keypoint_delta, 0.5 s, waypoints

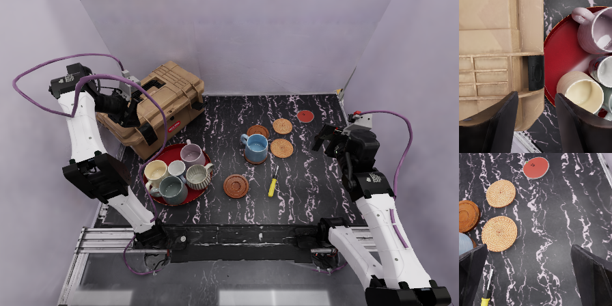R 335 610 411, 14 36 92, 97 15 -20, 91. L -363 585 496, 41 78 47, 76 -1 -65, 39. Camera 852, -2 86 51, 100 3 0

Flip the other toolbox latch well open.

R500500500500499500500499500 L511519515496501504502501497
